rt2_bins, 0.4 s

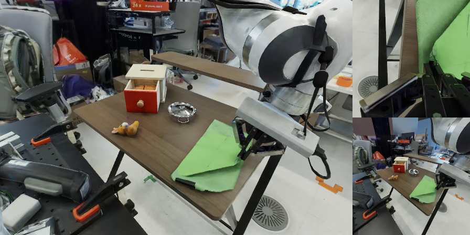R 641 -224 38, -6 25 -97, -22 94 25, 9. Camera 255 -371 377, 59 61 -54, 73 -68 3

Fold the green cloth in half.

0 128 128 128 128 128 128 255
